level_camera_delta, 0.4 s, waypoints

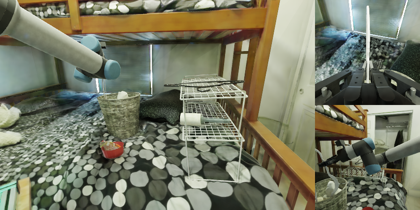R -335 73 989, -17 40 90, 98 -1 19, 4. Camera 514, 0 30 95, 100 0 0

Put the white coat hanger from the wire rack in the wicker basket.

R495560566472499496497
